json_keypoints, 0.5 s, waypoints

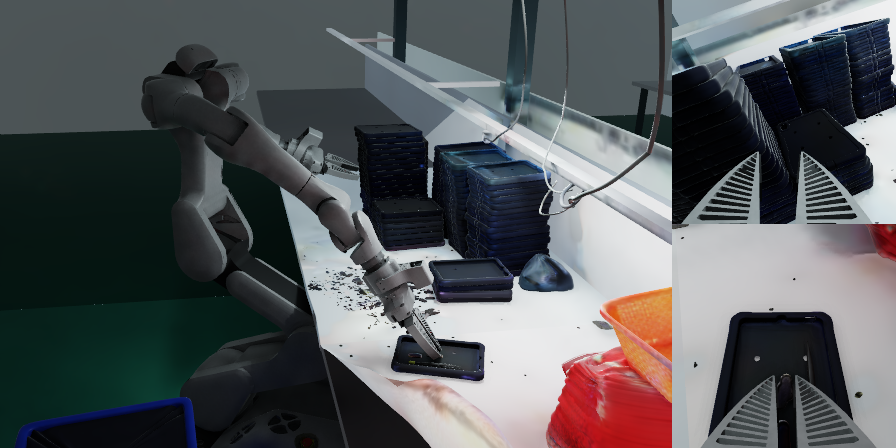R 736 -283 27, 57 7 -82, 13 -99 1, 18. L 309 407 223, 82 44 -36, 34 -89 -31, 41. Camera 1001 -1668 841, -32 88 -34, 94 34 0
{"right": {"points": [667.6, -291.2, 125.4, 733.6, -264.5, 27.0, 738.6, -301.9, 27.4]}, "left": {"points": [210.1, 354.8, 266.2, 319.3, 380.3, 213.6, 298.5, 434.6, 232.2]}}

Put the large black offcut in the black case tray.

{"right": {"points": [667.0, -289.2, 124.1, 733.3, -263.7, 25.9, 737.9, -296.8, 26.1]}, "left": {"points": [210.0, 354.9, 266.1, 319.4, 380.0, 213.4, 298.3, 435.1, 232.3]}}
